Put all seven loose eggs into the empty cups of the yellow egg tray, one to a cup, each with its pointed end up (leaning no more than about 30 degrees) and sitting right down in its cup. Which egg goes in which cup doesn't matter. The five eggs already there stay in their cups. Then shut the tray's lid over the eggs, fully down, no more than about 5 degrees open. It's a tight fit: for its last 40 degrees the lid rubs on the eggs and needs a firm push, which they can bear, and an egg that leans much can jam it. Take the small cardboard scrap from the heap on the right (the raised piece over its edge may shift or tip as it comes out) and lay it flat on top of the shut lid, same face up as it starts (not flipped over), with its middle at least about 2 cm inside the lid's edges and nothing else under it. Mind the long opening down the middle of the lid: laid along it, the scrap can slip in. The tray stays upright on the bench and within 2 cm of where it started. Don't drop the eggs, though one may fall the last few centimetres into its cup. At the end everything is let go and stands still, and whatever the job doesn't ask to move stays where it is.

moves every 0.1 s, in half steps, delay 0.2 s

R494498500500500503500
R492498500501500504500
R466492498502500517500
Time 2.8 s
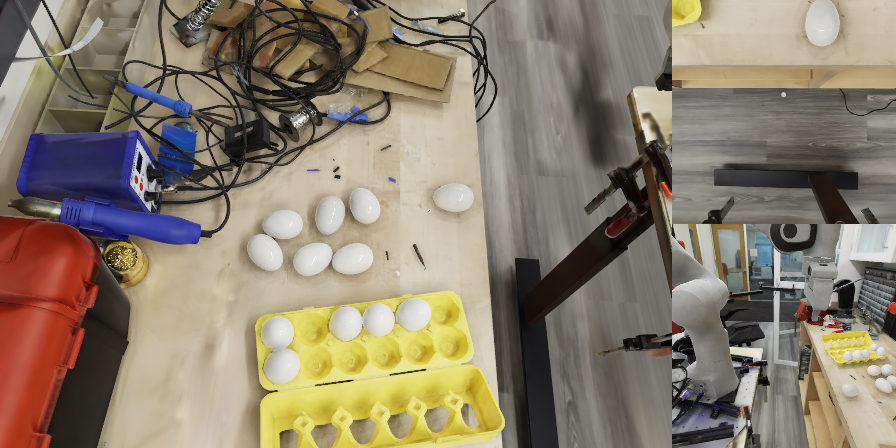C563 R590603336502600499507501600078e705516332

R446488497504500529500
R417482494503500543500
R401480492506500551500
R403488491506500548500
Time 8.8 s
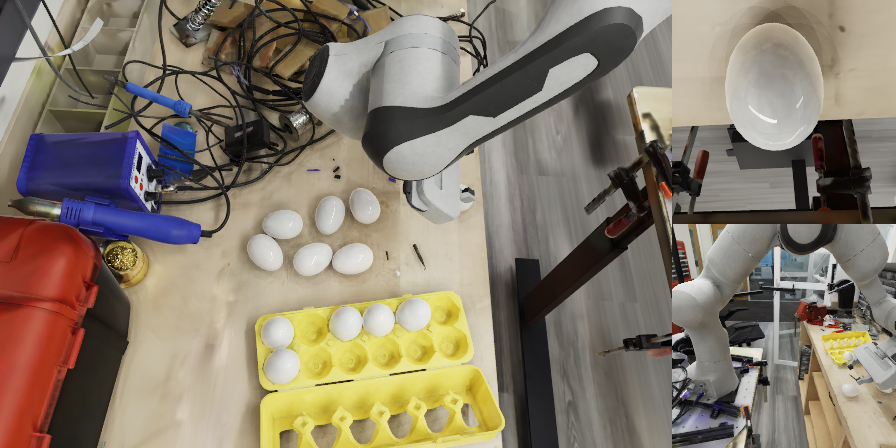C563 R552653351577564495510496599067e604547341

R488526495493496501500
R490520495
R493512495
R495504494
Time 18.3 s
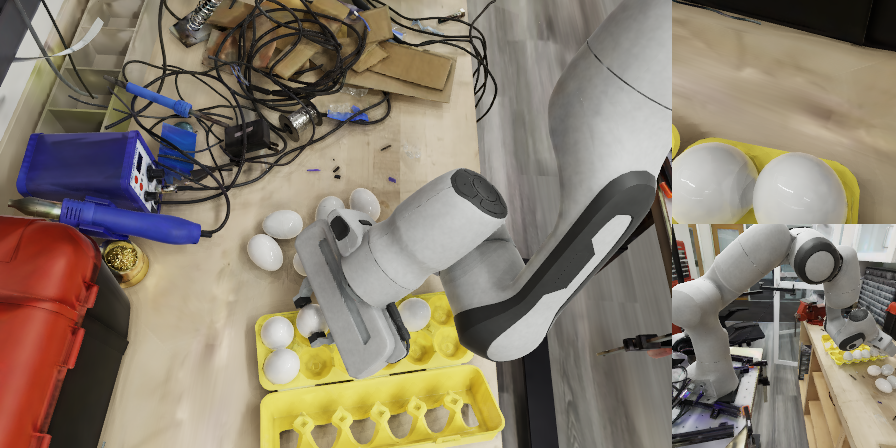C563 R491661297435571472461501592043e598559337

hold
hold
hold
hold
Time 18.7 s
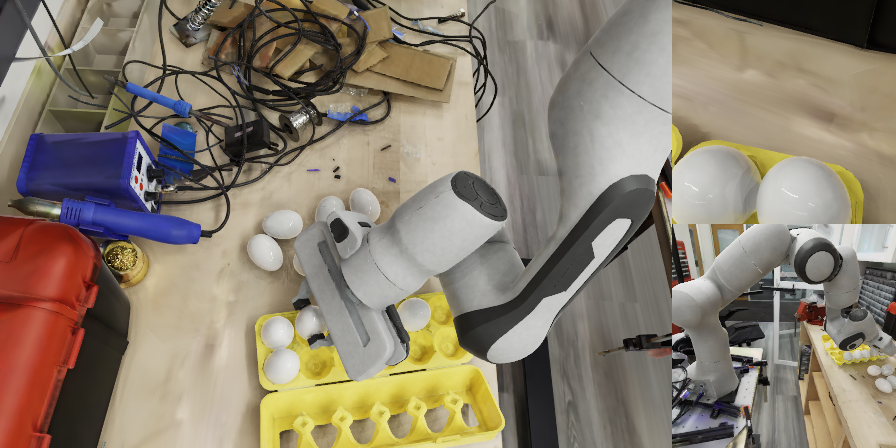C563 R491661296435571472461500592043e598559336

hold
hold
hold
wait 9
R504502502
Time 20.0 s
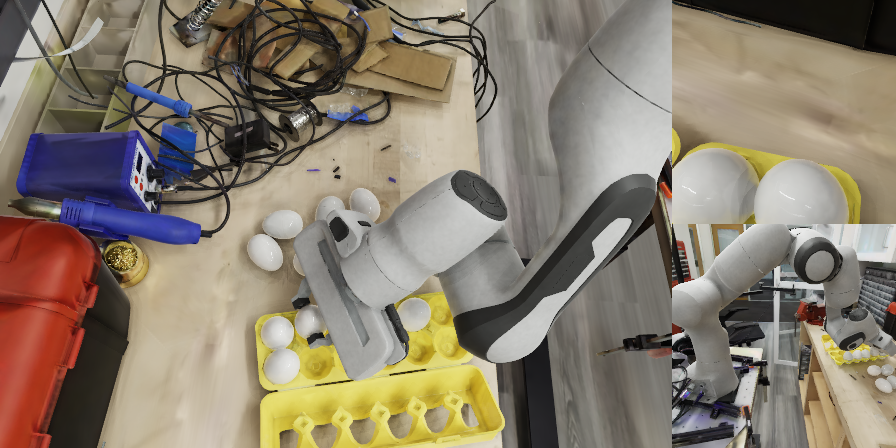C563 R491661296435571473461500592043e598559336

R504502502
R506502500
R506502500
R506506500
R503512500
R501520501
R500528500
R497526500
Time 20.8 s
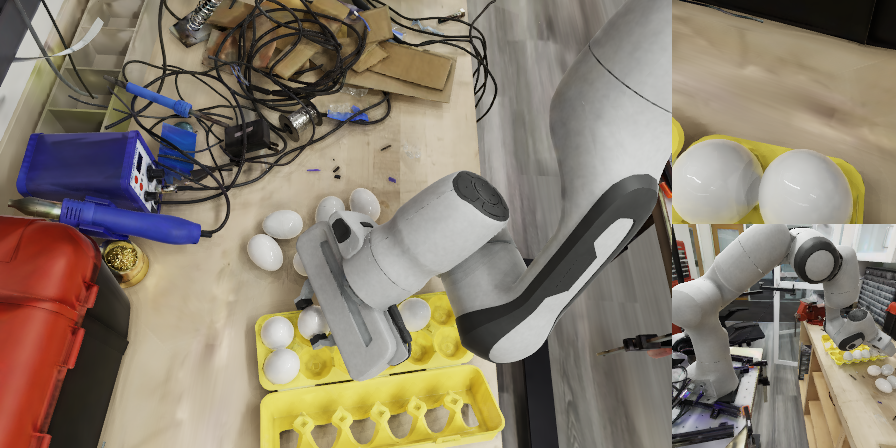C563 R492662296435571473461500592043e598559336

R494526497
R494524497
R493522498
R493520498
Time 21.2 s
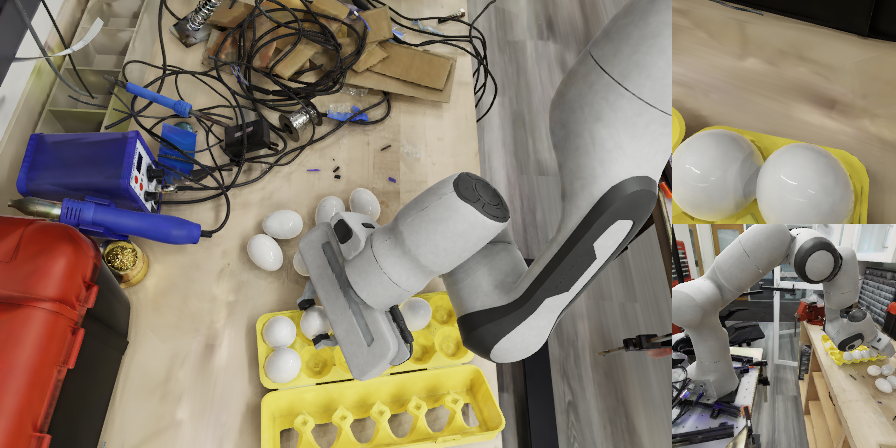C563 R493663297436572473461500592043e598559336

R492518497
R492516497
R490514498
R490512498
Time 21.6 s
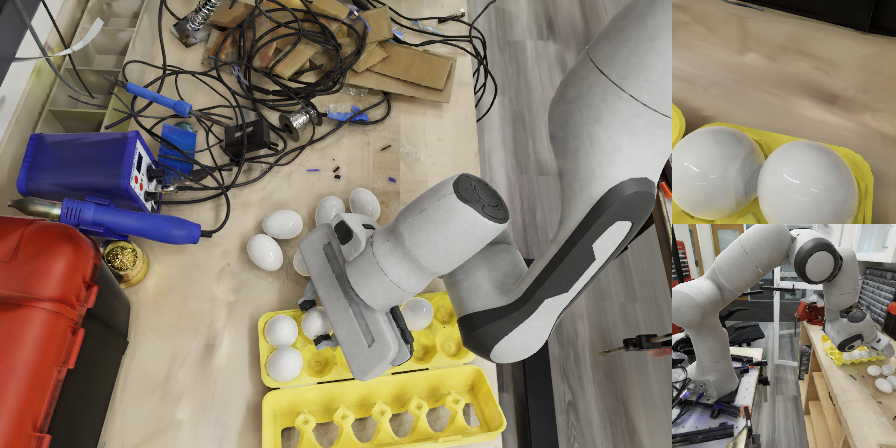C563 R493664297436572473461500592043e597560336

R490508498
R490502498
R493496498
R494494500
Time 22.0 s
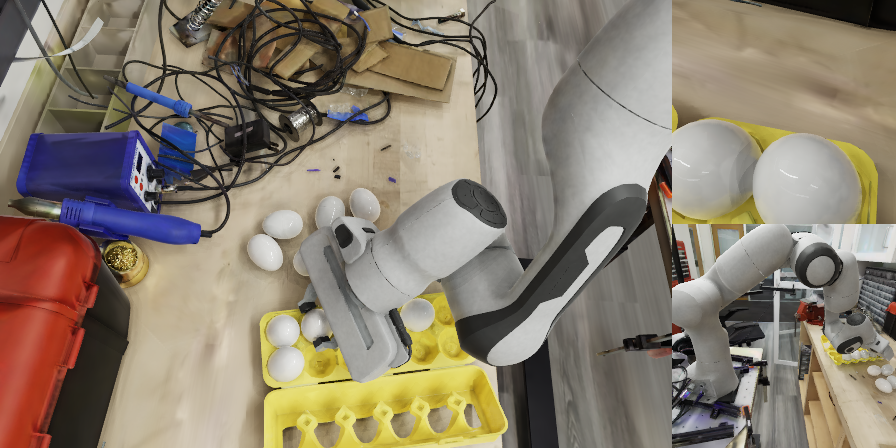C563 R493666297436571473462501592043e597562336

R497492500
R501494501
R503496500
R504498502
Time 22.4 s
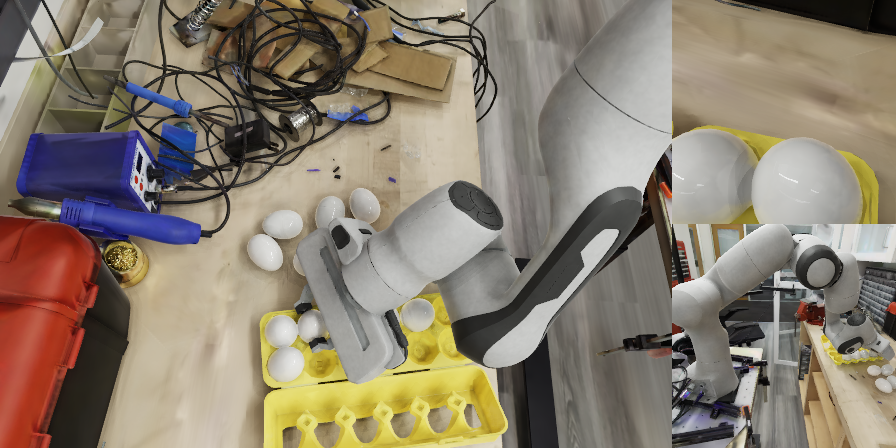C563 R492666296435571473462501592043e596563336

R504498502
R504498502
R504498502
R504498502
R504498502
R504498502
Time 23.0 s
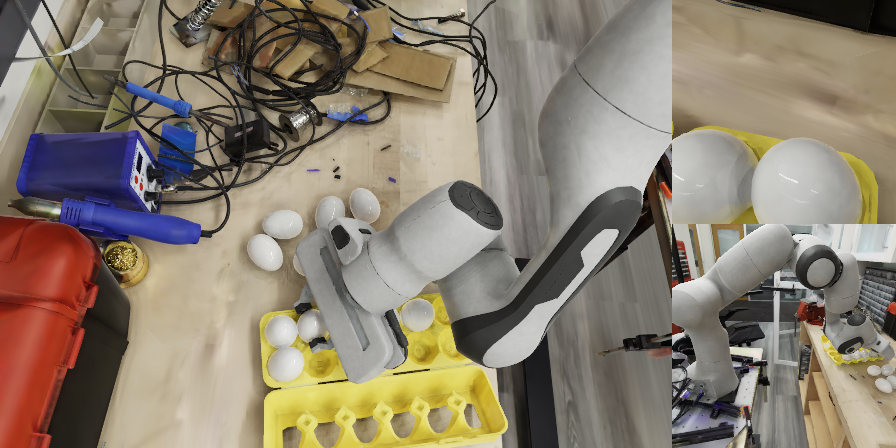C563 R492666296435571473461500592043e596563336

R504498502
R504498502
R504498502
R504498502
R507498502
R508498503
R510498505
R508498506
R507498507
R504500504
R501500504
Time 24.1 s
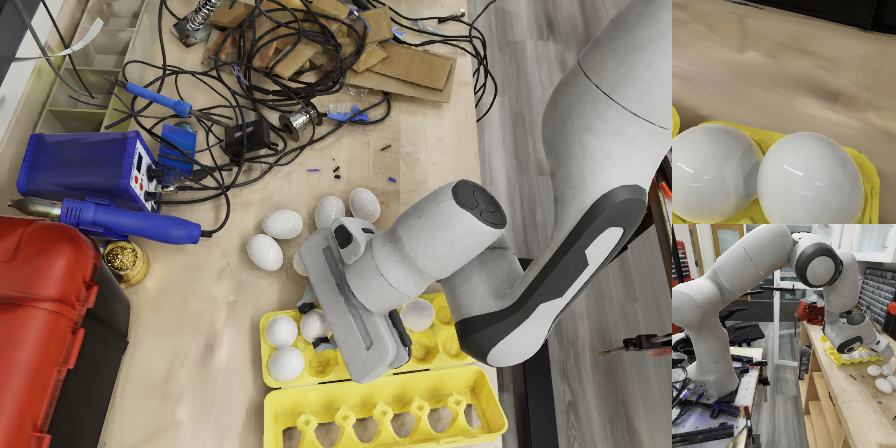C563 R493666296435571473461500592043e597562336

hold
hold
hold
hold
hold
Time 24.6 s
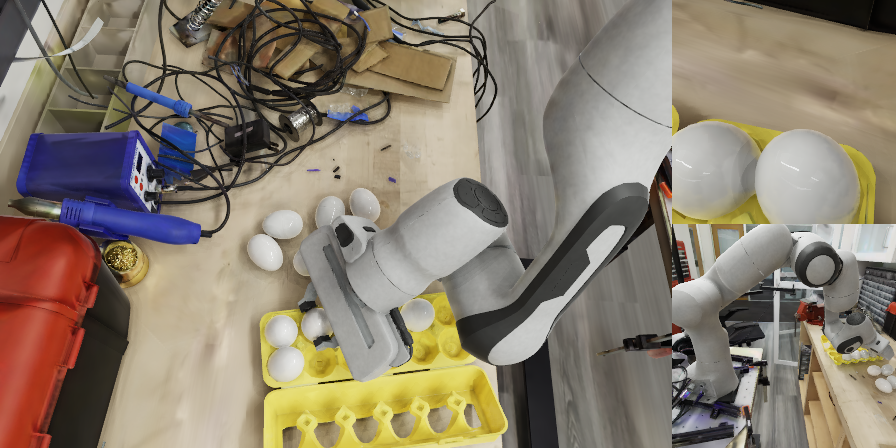C563 R493665297435571473461500592043e597561336

hold
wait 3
R501502499500500500510
R501502499500500500510
R501500499500500500507
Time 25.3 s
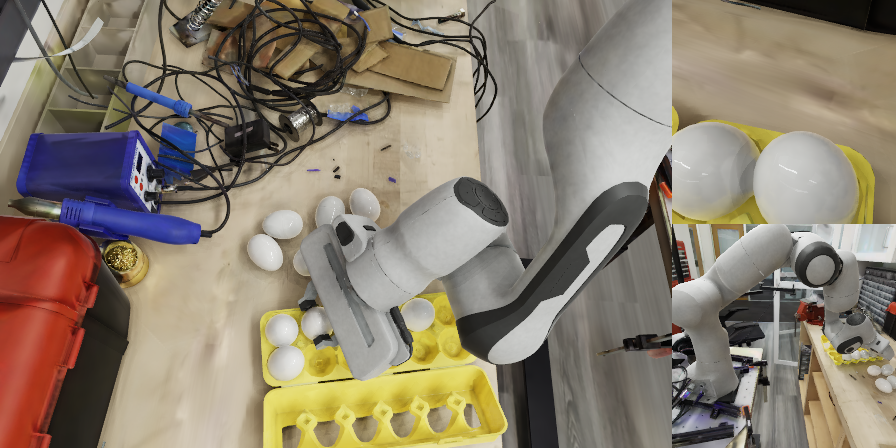C563 R493665297435571473461500592044e597561336

hold
hold
hold
hold
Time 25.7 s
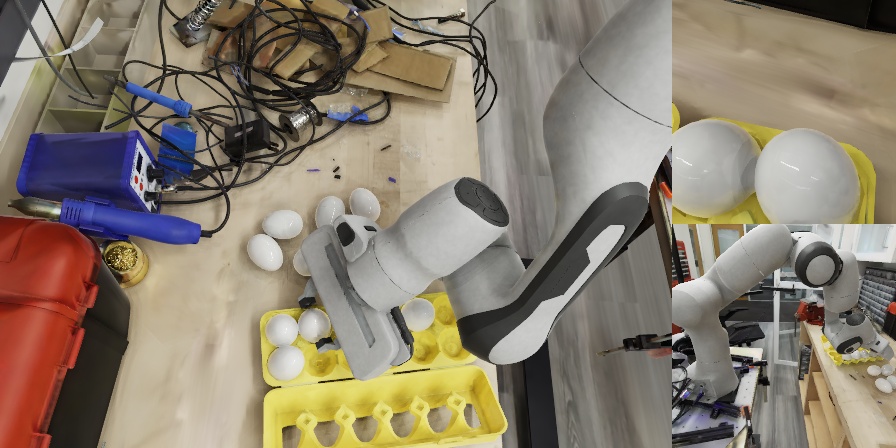C563 R493666297435571473461500592052e597561336

hold
R499492499
R499484499
R501452504
R505422512500498497500
R520408546503492492500
R538408581505488485500
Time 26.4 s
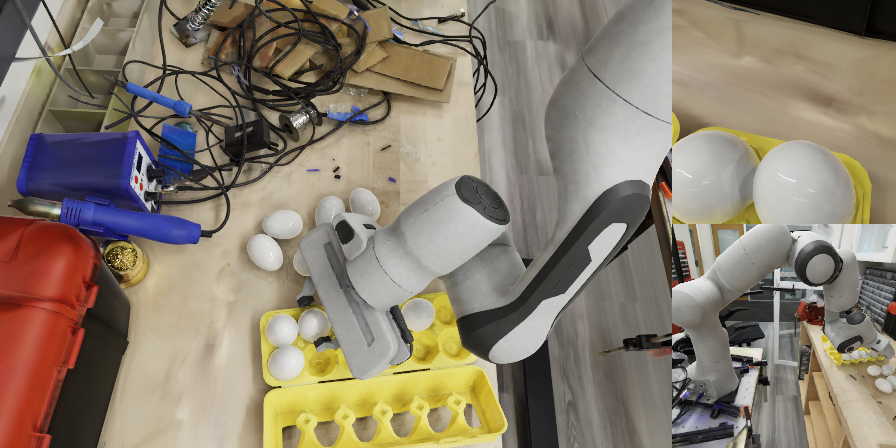C563 R493663297434570473461499592052e598559337

R558444630508482479500
R572482667513478475500
R572516664514476477500
R566536645511478479500
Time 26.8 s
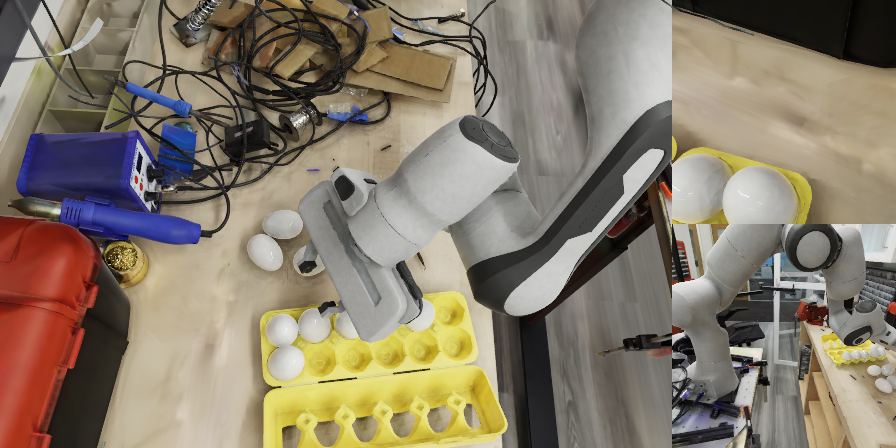C563 R495651308440574471456500590052e604550348

R545534589506482486500
R526528541502488490500
R507520502499492496500
R498514486497494497500
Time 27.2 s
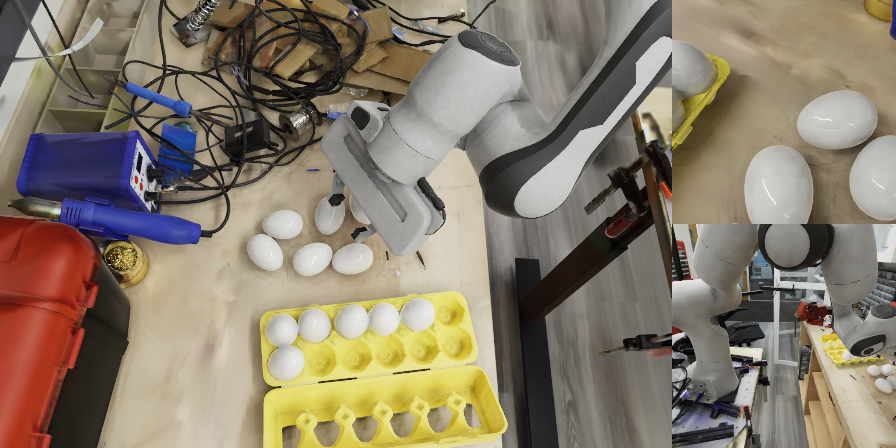C563 R505654332450581471449499586052e613547367

R494512484
R493510493
R494512497
R494512500
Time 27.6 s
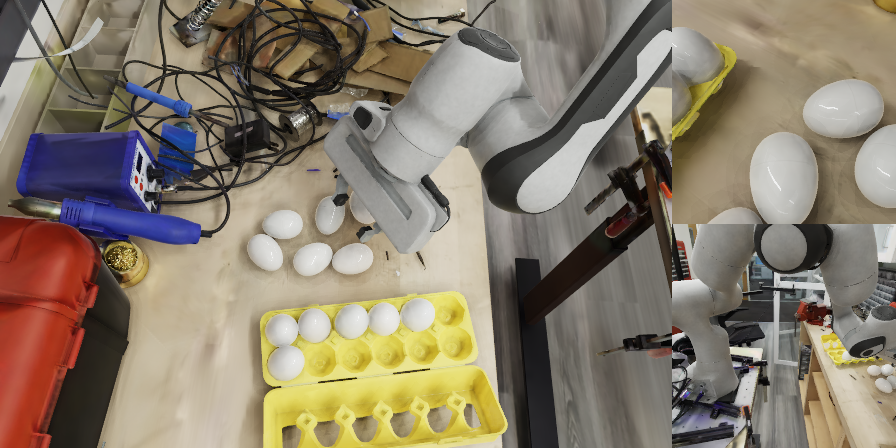C563 R506654332451582470447500585052e614547369

R492510500
R490508501
R490504504
R491500502
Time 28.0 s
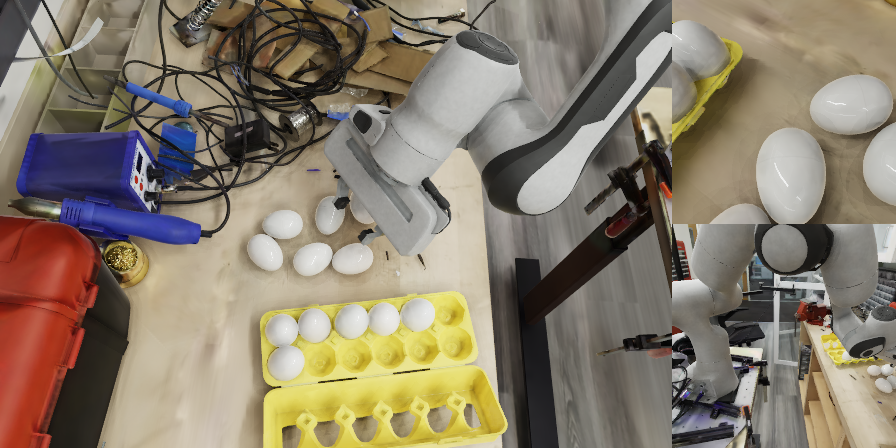C563 R507655331452582469446500584052e614548370

R496498501
hold
hold
hold
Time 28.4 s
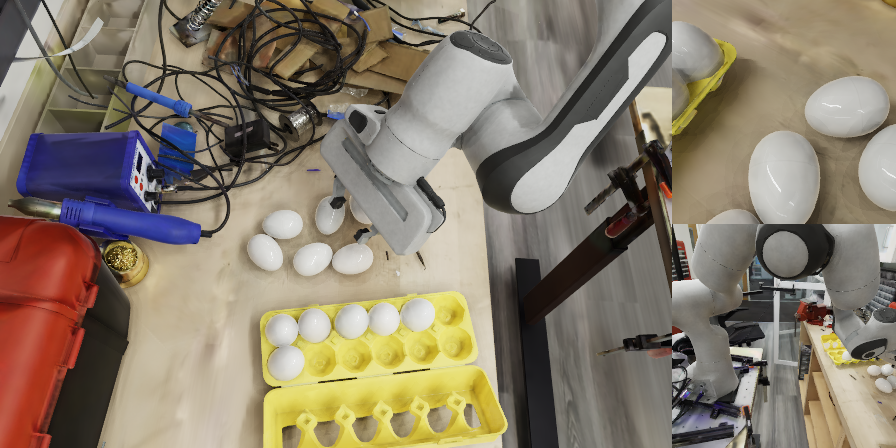C563 R505656332452582469446501584052e613549370

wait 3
R494500497
R488500492
R461500478
R435500461
R423504454
R419510452
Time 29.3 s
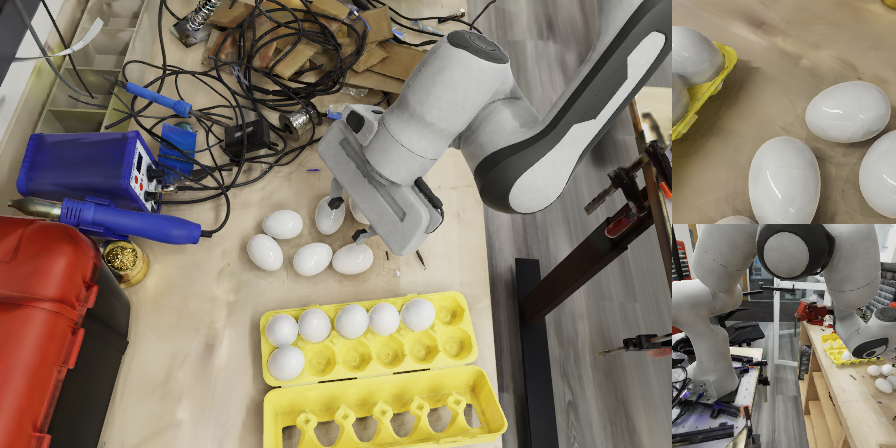C563 R504655331452582468446500584052e612550370

R438530467
R459546481
R475562493499506499500
R484570501499506499500
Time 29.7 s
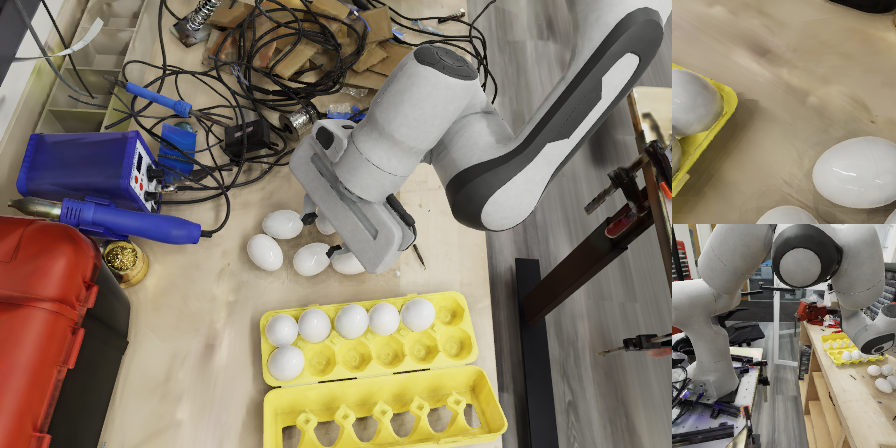C563 R495656324453582468443499582052e608554366

R486560499
R485548498
R483534496500504506500
R485526495500502506500
